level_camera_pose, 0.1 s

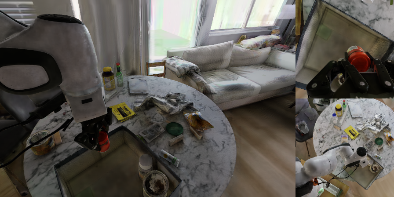R -142 374 295, 2 100 2, 33 -2 94, 44. Camera 556, 1 57 82, 100 -1 0
R464593324502600502533498594044

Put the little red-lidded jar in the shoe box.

R469602322499600500536500593004
